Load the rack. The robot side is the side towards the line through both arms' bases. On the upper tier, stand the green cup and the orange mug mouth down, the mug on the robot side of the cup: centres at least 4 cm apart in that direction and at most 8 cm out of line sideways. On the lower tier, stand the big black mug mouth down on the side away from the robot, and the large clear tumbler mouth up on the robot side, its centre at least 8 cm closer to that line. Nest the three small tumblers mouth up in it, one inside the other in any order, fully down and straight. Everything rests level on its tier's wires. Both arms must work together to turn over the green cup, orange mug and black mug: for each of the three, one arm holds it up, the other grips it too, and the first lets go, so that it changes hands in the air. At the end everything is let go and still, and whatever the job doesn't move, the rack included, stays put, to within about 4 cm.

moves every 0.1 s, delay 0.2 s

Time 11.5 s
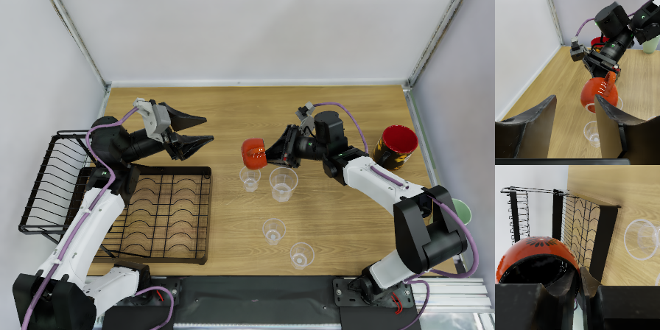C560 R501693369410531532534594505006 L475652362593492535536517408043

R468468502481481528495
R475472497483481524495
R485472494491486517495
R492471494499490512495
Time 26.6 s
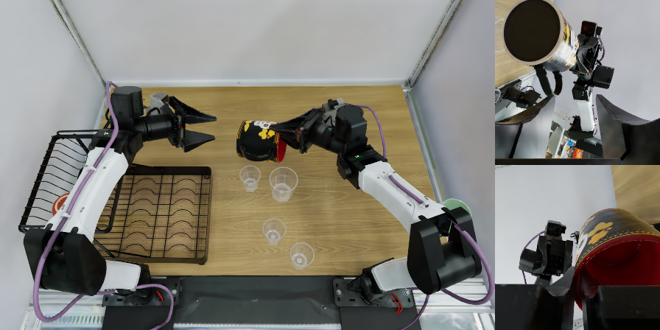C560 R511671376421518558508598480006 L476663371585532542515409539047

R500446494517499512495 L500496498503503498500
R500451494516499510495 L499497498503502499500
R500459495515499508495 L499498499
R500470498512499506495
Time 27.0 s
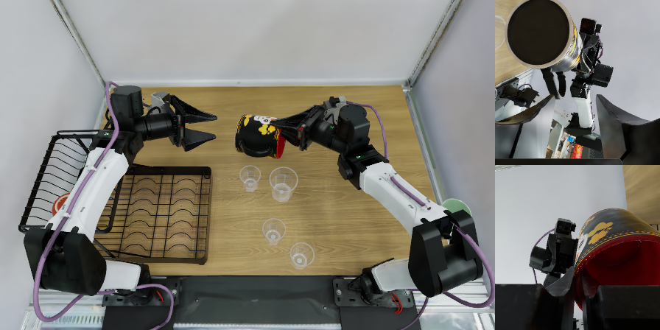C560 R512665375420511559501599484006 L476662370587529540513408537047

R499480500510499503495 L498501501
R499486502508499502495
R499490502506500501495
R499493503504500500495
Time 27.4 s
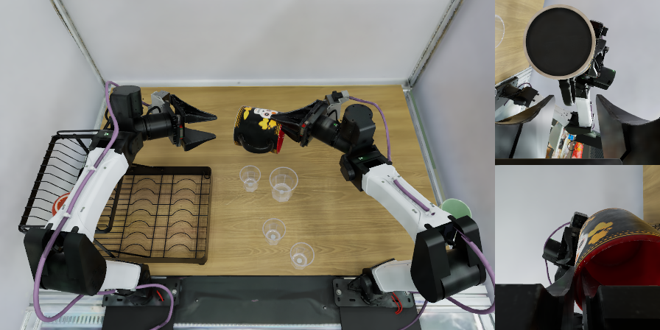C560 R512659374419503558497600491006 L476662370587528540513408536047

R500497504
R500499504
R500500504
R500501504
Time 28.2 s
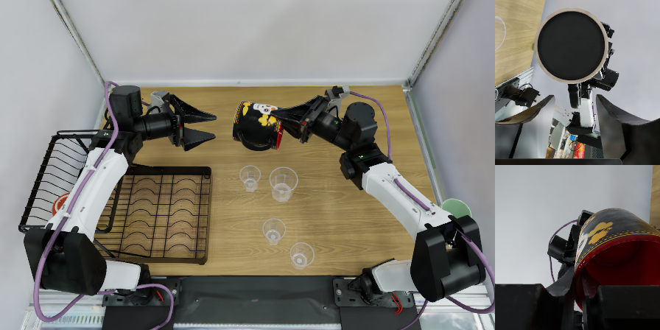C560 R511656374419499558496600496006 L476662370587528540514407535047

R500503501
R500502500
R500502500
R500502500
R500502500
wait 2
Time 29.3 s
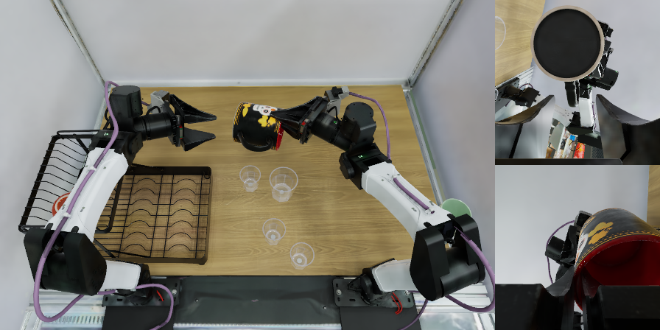C560 R511657374419501558497600495006 L476662370587528540514407535047

L514505499497501500500
L527511498495502499500
L539511494494503499500
L545509493496502499500
L543504496
L540501498
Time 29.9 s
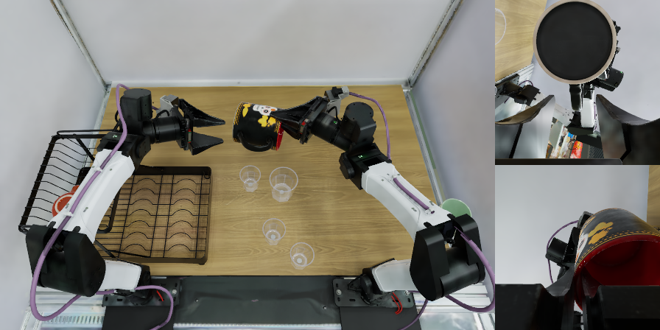C560 R511657374419501558497600495006 L484665367588531536516409539047

L538500499500497499500
L536499500501497498500
L531499502501497498500
L526500503500497498500
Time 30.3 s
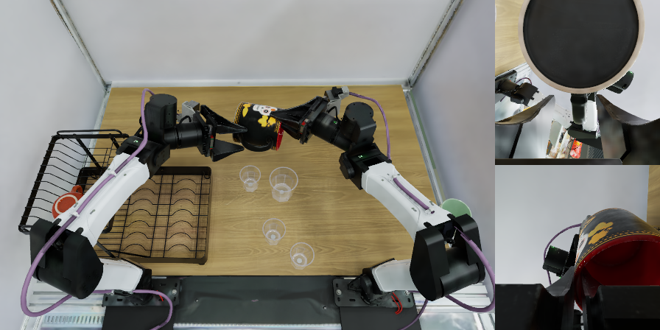C560 R511657374419501558497600495006 L496666363588531535517410540047

L517499505500497499500
L511499506500497499500
L506498506501498498500
L506497506
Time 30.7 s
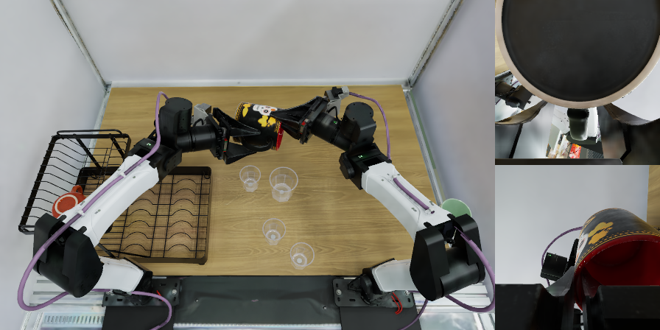C560 R511657374419501558497600495006 L501667363588532536516410540047

L506497504
L506498504
L505499503501500499460
L504499501501500499460
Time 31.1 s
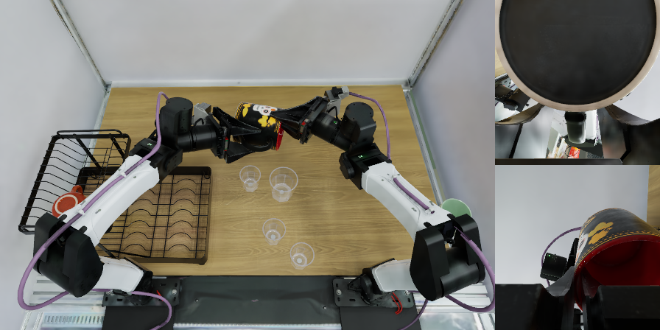C560 R511657374419501558497600495006 L502666364588531537515410540047

L502498500501500500464
L501499500500500500485
L501499500500500500485
L501499500500500500485
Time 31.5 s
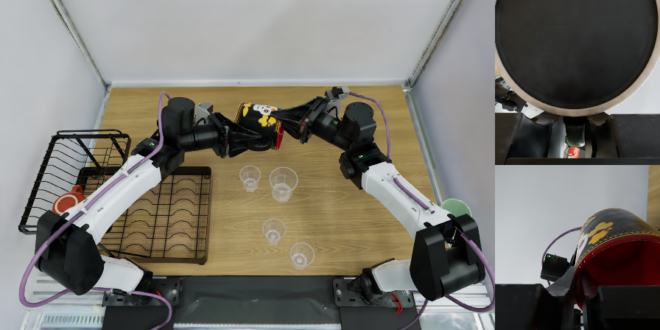C560 R511657374419501558497600495006 L502666364588530537515409540016

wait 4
R500500500500500501539
R500500500500500501539
R500501500500500500533
R500508499 L499491500503500498490
R499508499 L498490500504500498490
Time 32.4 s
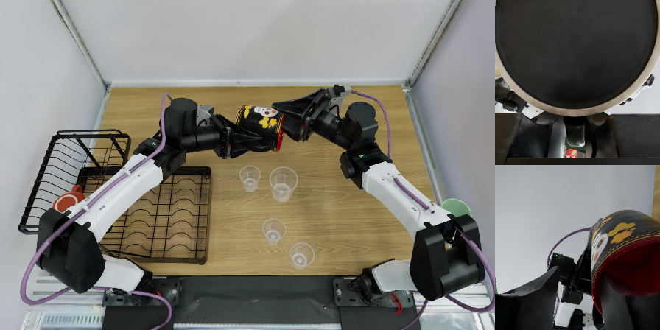C560 R512655375419498559495600497045 L503669364587533537516411543016

R499508499 L498491500503500498490
R499508499 L498491500504500498490
R515509496 L487492501504500500490
R530509492 L476493503504499502490
R549515494499504495495 L468500498504497513490
R564521500500508492495 L459508496504492523490
R568533516502516484500 L454517492503489533490
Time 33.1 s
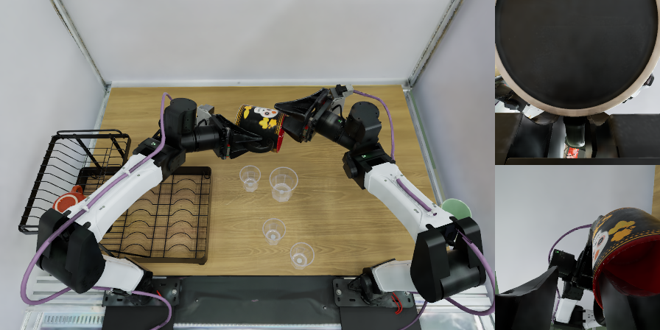C560 R517655373419498558496600498044 L501668364587533536517410541016

R564550527500520477500 L453518488504489538490
R561571533494522470500 L453512486507490540490
R564579534490523467500 L453507486510490541490
R571579530489524464500 L453507486511490541490
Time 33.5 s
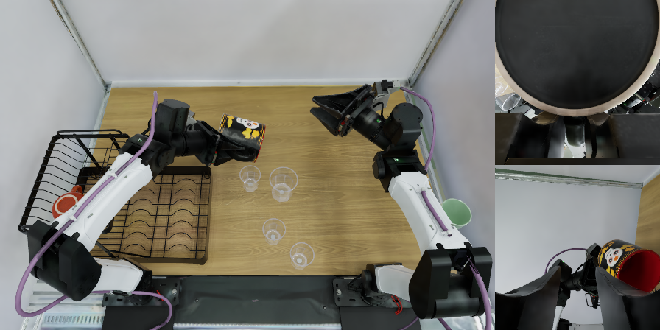C560 R538654378432499573509599511040 L487679362565563543542423549016

R579576526488525463500 L453509486509490542490
R581576516486522462500 L450510490509489542490
R582577507483520462500 L447510493509487543490
R582578495479517462500 L444514495509486543490
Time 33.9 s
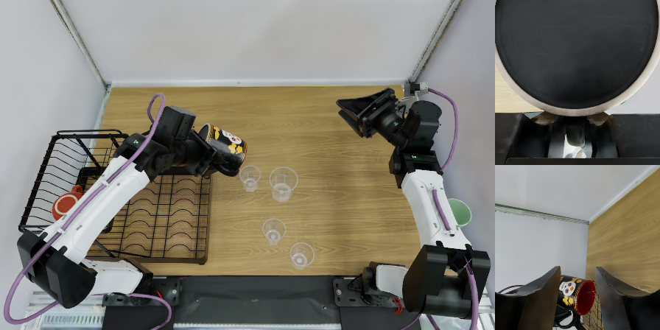C560 R560666386455516588541591504040 L477685356534580549566443549016

R581577486476515463500 L440518496509485545490
R578575474473512464500 L435530497509483546490
R577573465471510465500 L429543498508482548490
R573571454467507467500 L428552496506482546490
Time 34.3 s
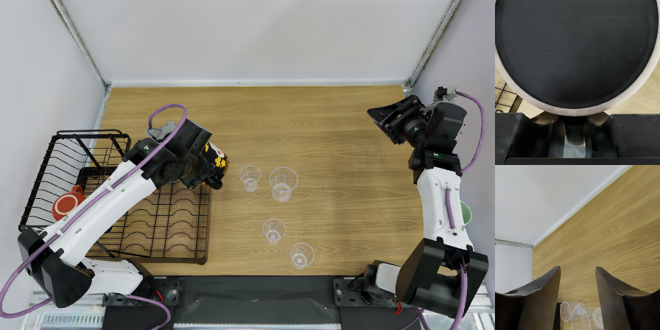C560 R587679384485538591571569483040 L465693352496583556580469552016

R570569446465504469500 L430549496506483544490
R564566436462501472500 L447526501508487533490
R558563429460499474500 L461505505509491524490
R550559420457495478500 L473491509510494517490
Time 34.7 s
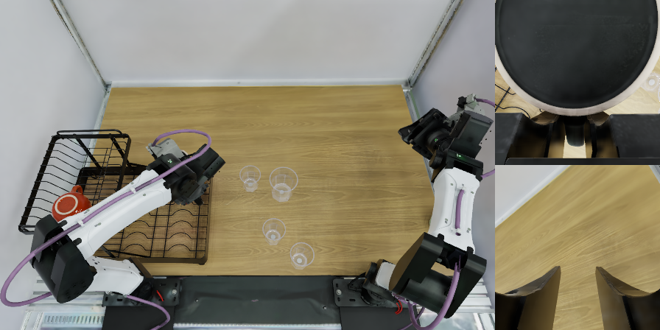C560 R607687375506554584584542466040 L452709349467579551580494560016

R544554415455493481500 L476488508509496514490
R534547415456491486500 L476490505507496514490
R524543417458490490500 L477491504506497514490
R508537437467491497500 L477491503505497514490
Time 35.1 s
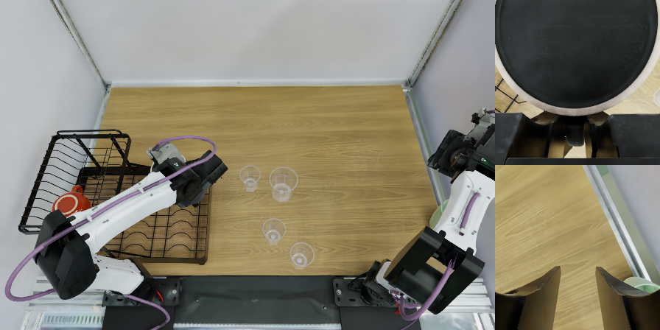C560 R625695356524572565590509457040 L451709350464576554578494562016

R497532457475492502500 L479492502504497513490
R490527473482494505500 L482493502504498511490
R489523480486496507500 L487495502503499509490
R489522482487497507500 L491496503503499506490
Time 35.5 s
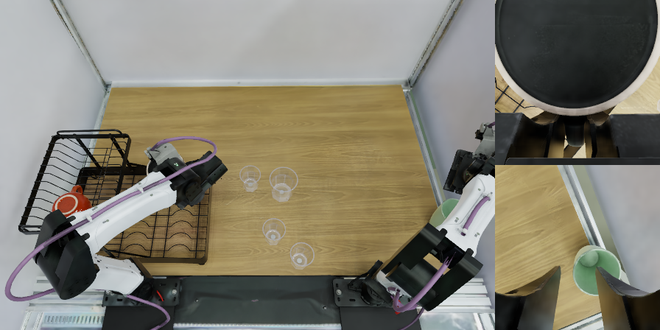C560 R630698345528581552592493461040 L448708350458573554577498563016

R489522483488498508500 L495497502502500504490
R489520485489499508500 L497499502
R491515488492499506500
R492509491495500504500
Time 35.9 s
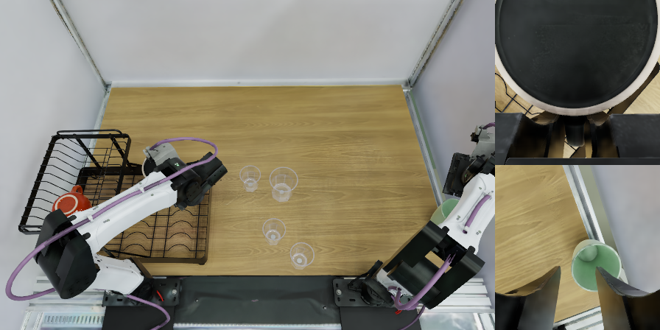C560 R629702343525585547593493464040 L445707351454569556577500564016

R495504495498500502500
R497502497
R498501499
hold
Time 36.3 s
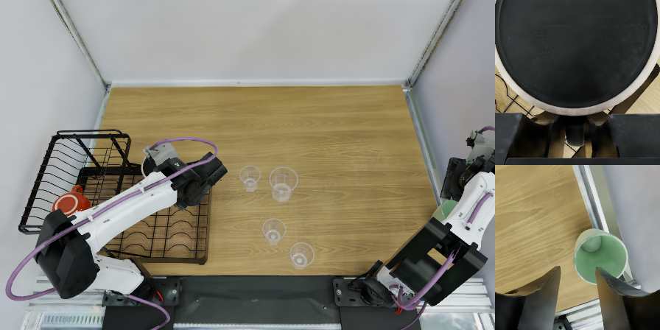C560 R627703341522588543593494464040 L445707351454569556577500564016

hold
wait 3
R500513500 L501511499499499499490
R500526500 L501523498499498499490
R501534501 L501533498
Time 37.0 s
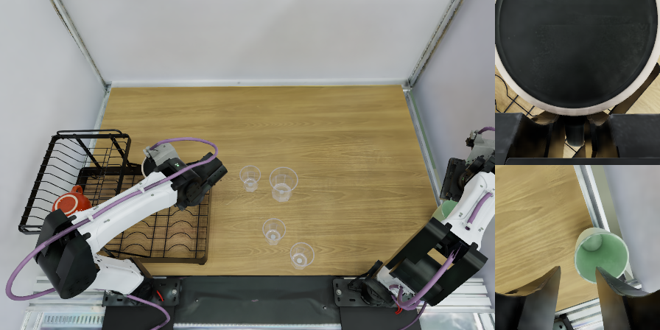C560 R627704340521588543593495464040 L445707351454569556577500564016

R503533504 L502536499
R507526508503500497500 L504530502501498497490
R509522509504500497500 L506524504502498496490
R509513509504500497500 L507516505503498495490
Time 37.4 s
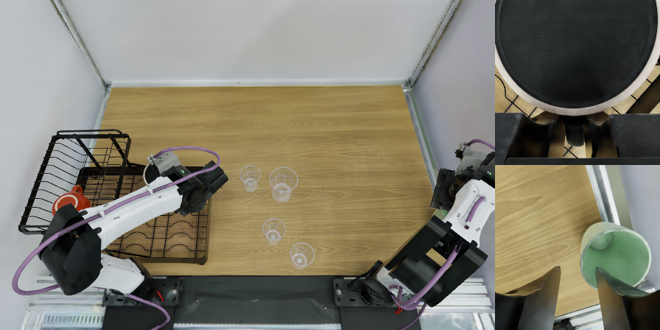C560 R625716338519589541593496465040 L444718349451569554577505564016

R508507508503500498500 L506511503502498496490
R507503507 L505507502502498496490
R505502506 L504505501501499497490
R504503505 L503504500500499497490
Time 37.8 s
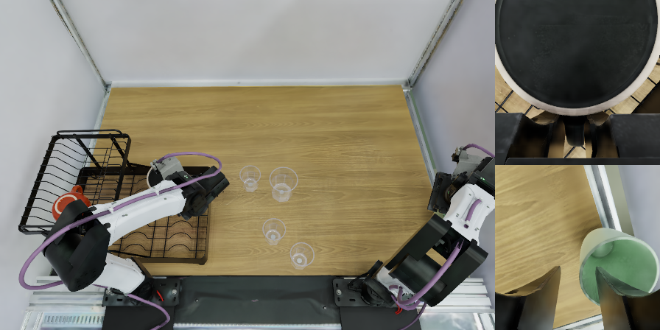C560 R626718339521588542593495464040 L445722350452569555577503564016

R503503504 L502503499
R503503504501500500461 L502502499
R502501503501500500461 L502502499
R501500502501500500474 L502502498
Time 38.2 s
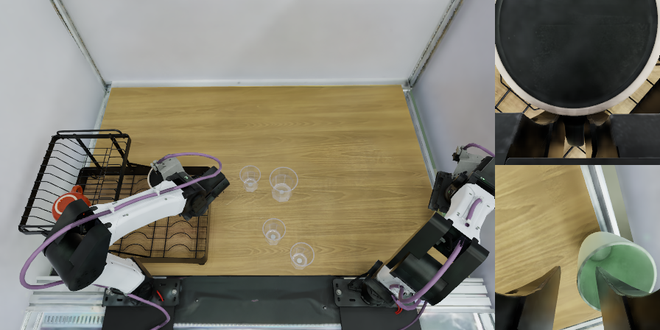C560 R627719340521588543593495464027 L445722351453569555577501564016

L502502498
L502502498
L501502498
L501502498499499499524
L501502498499499499524
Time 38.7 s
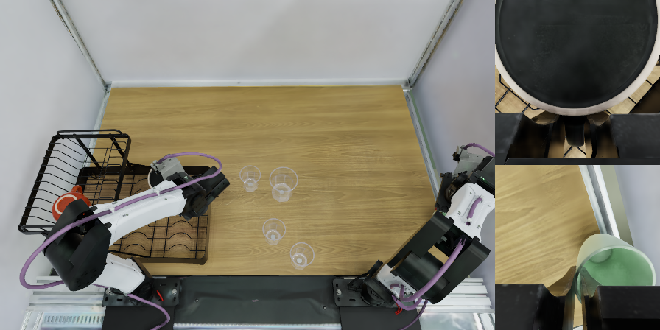C560 R627719341521588543593495464005 L445722351453569555577501564016

L501502498499500499522
L502502498
L502503497
L502502497
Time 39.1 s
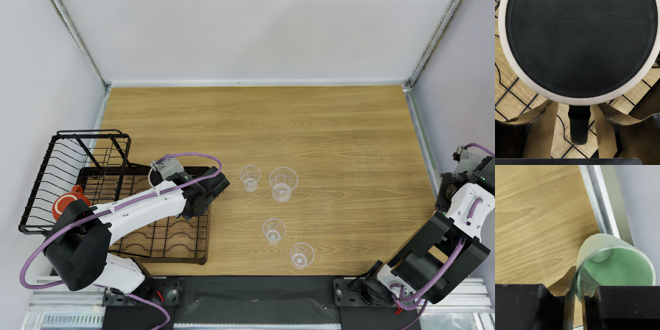C560 R627719341521588544593495464005 L445722351452568556576500565039

L502502497
L501502497
L501502497
L501502497
L501502498
R500485500 L505492493
R500469500 L509481489
R485451500504497504496 L511464486500500501500
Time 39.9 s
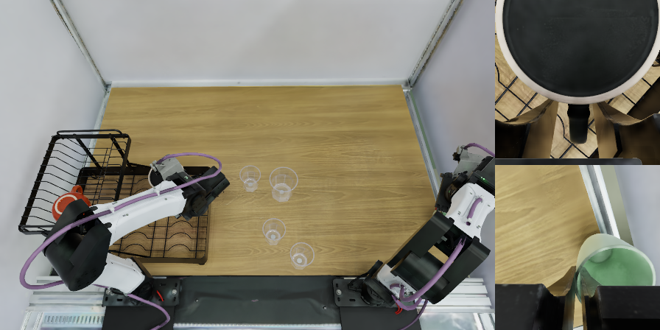C560 R627719341521588543593495464005 L445722351453569555576500565039

R472435502509495507496 L512450487502499501500
R447436501515491514496 L511444491503501493540
R427443498519488520496 L509443496502504486540
R413452497521485525496 L512449501501508476538
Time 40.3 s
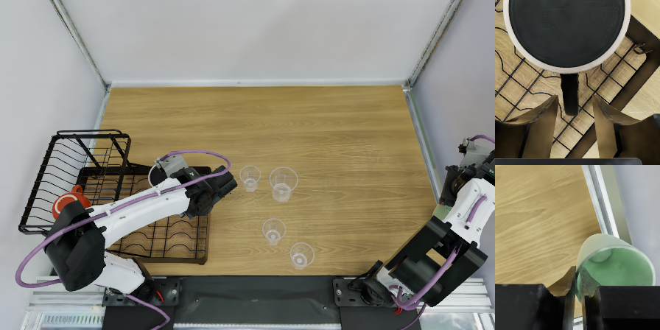C560 R623706342517585550595500468005 L452711348456569557578498563049

R408456498522484528496 L518455506500513469510
R407457500522483530496 L523463510498516465506
R405458501522482531496 L532466513499519463500
R403460500522481532496 L540464516500521460500
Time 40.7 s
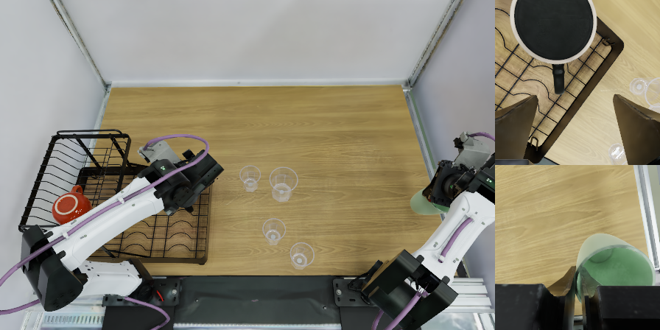C560 R603692341496573569596522482005 L454697348479577560578475558086

R404461499522482532496 L545460517502523458500
R411461498520483531496 L547455517504523456500
R422460501520485528496 L547451517506523455500
R433459503519487526496 L548446517507523454500
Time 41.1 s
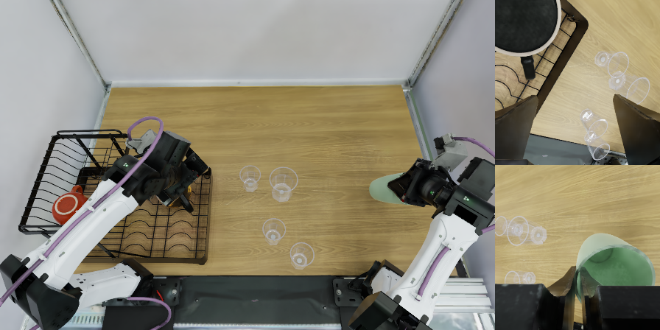C560 R576683341467552579588547506005 L460690352515581557571451551086

R439460505518489524496 L547443516508523453500
R442459505518490523496 L546441516508523453500
R444456506519491522496 L545442515508523453500
R448454509519494522496 L543446514507522453500
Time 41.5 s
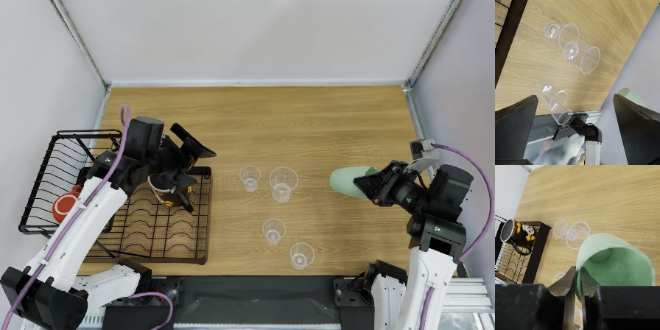C560 R555676340445529578573561530005 L470679356553566553552425541086

R450451511520496522496 L539448512506522454500
R452449512521498523496 L532453509506519459500
R453446513522500523496 L526454508507517464500
R457446514522501524496 L517462504508512475500
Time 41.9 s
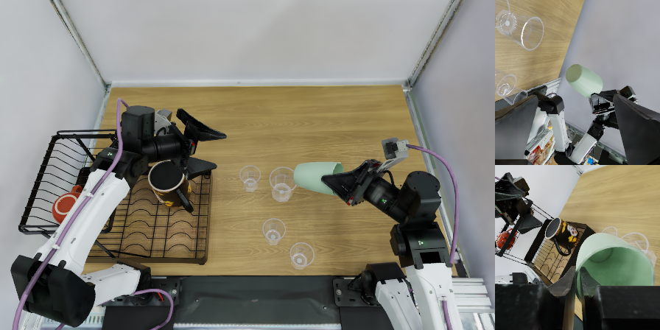C560 R536669339428508569555567549005 L481670361581539543524410536086

R459447515522502524496 L509470501508509483500
R466449514520503523496 L504478499507506490500
R471449511520503522496 L502486499506504494500
R486452507517504519496 L500492499504503496500
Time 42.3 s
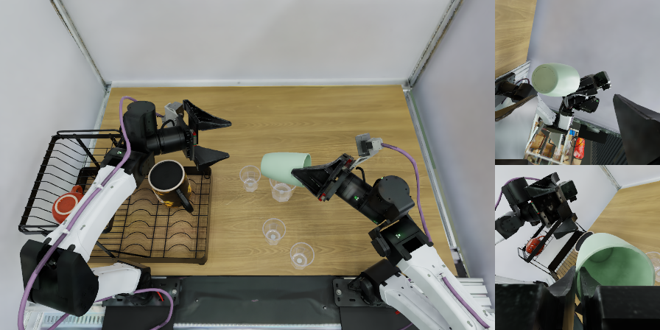C560 R519663341423488563541567562005 L485662362590522538509406532086

R498459504513505515496 L500495500504503497500
R507467501509505512496 L499496500503502497500
R507472499507504509496 L499498501503501498500
R506478498505503507496
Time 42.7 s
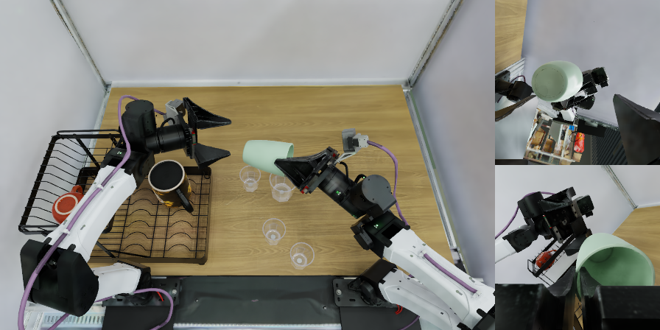C560 R514657344425475562535565568005 L485660361591518536507405529086

R505482499504502506496
R504484498503502506496
R502489498502501504496
R500494499
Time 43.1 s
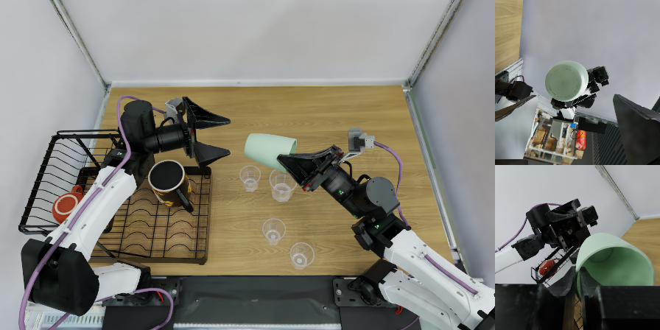C560 R515653344428470562533564569005 L485660361592516536506404527086

hold
hold
hold
hold
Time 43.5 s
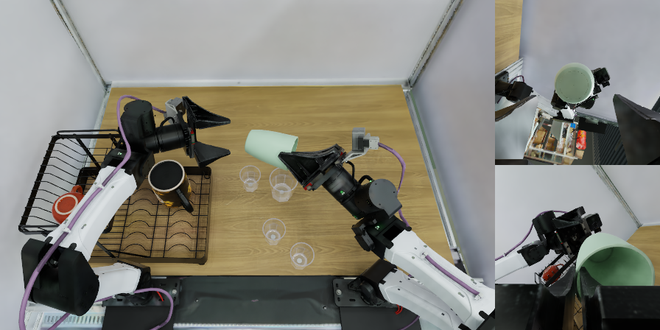C560 R515652343429467563532564570005 L485660362592516536506404527086

L513503496499499500500
L525504492498498499500
L536503489499497498500
L540498487500497498500
L535492492502496498500
L530488496503495498500
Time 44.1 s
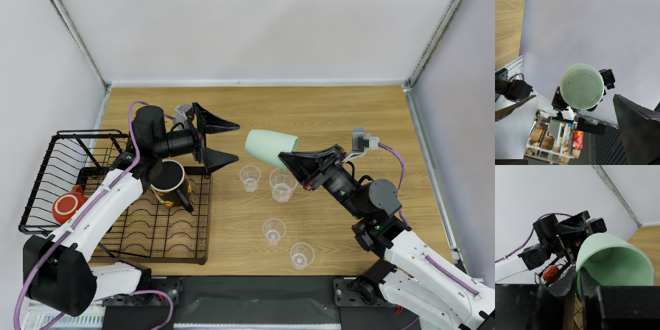C560 R515652343429467563532564570005 L494664358592518534507405531086

L525489499503495498500
L521490500503495498500
L514490503503495498500
L508489504503496498500
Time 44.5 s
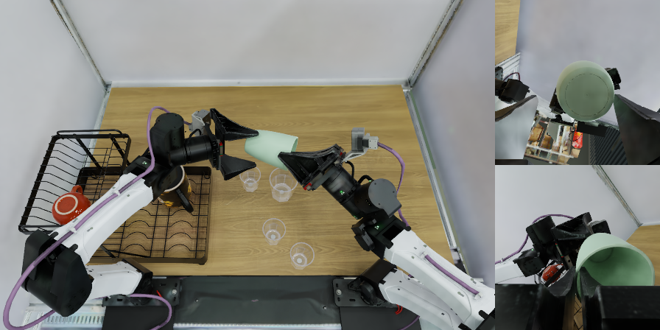C560 R515652344429468563533564569005 L502663355592518534507405531086

L504489504503497498500
L503489503503498498500
L503489502503498498500
L503489502503498499500
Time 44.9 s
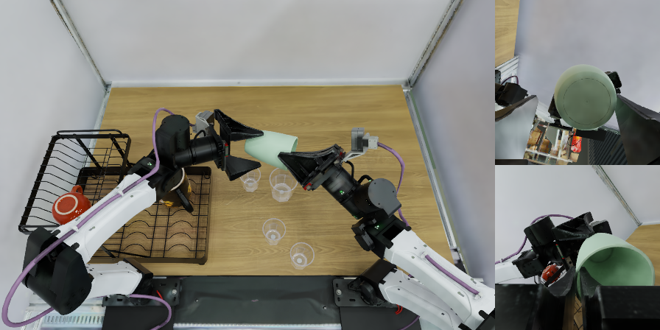C560 R515652344429468563533564569005 L503663355592518536506405532086

L503489501503499499460
L503490500503500499460
L502492500502500499460
R501498499 L502496498501501499460
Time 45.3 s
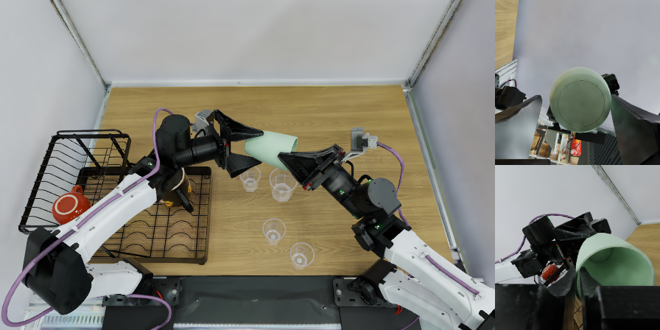C560 R515653344429469563533564569005 L503662356591516539504405530067

R501498499 L502496498501501499460
R501498499 L502496498501501499460
L502496498
L501497498
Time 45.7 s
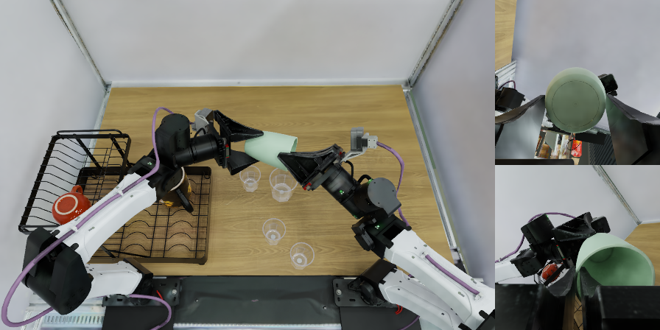C560 R515652344429469563533564569005 L503662356591516539504405530067

L501498499
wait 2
R500501501500500500535
R500501501500500500535
R500502501500500500531
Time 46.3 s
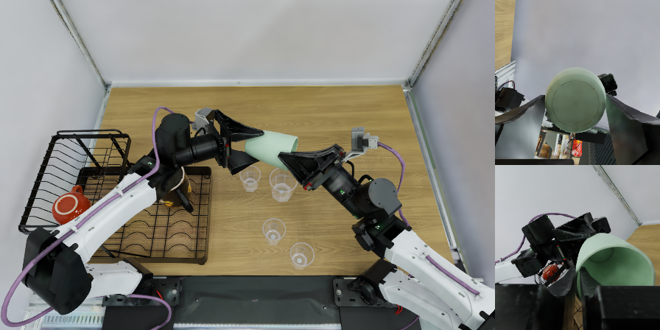C560 R515652343429468563533564570008 L504661356591516539504404529067

R500505502 L497501503
R499506502 L496501504
R499507502 L497502503
R499507502 L498502502
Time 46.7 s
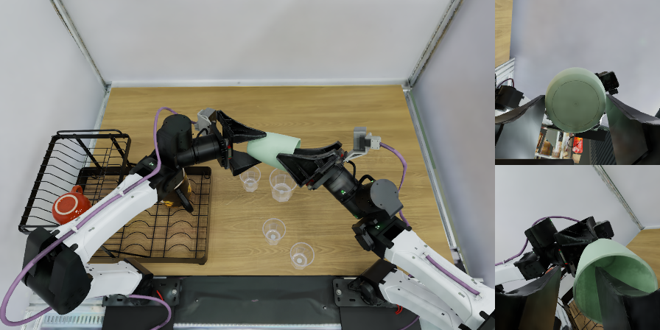C560 R515650343430465562532563571039 L505660355592515537504404529067

R514506497 L485501506501498502490
R528505492 L473500511502497503490
R535514493497499493500 L455496514508491510490
R534526497496497487500 L444491510514487517490
R513552511492493475500 L436486498519485524490
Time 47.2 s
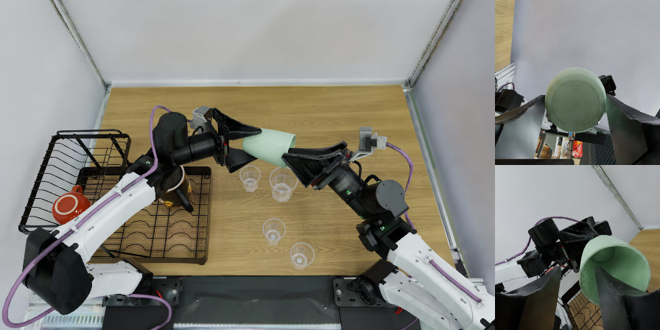C560 R523647342432463563533561572039 L499661360589517543504404528067

R497573524487490465500 L431485491521484529490
R488580529487489460500 L427495489517483534490
R487575529490488458500 L426507491512482538490
R492566528495489458500 L425515495507482541490
